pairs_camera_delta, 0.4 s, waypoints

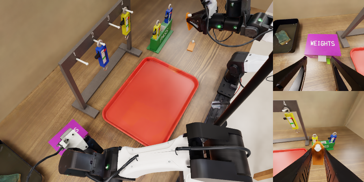R 223 -298 814, -74 -32 59, 61 -68 40, 29. L -202 192 663, -61 -7 79, 61 -68 41, 60. Camera 794, 0 -51 -86

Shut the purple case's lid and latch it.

R: position x=+0 y=+0 z=+0 rotation rx=+0.0 ry=+0.0 rz=+0.0 grip=-10 | L: position x=+33 y=+31 z=+29 rotation rx=+4.1 ry=-2.8 rz=+4.8 grip=+6
